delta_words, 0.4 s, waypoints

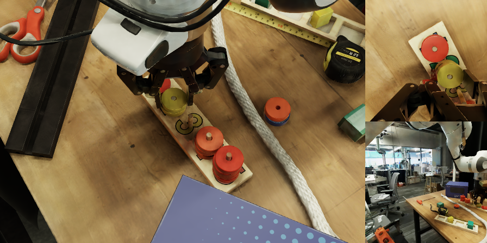R -10 533 321, 0 100 0, 100 0 10, 36. Camera 571, 0 88 47, 100 0 0

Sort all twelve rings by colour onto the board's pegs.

R left 2 near 1 tipnear 1 tipleft 1 close 35
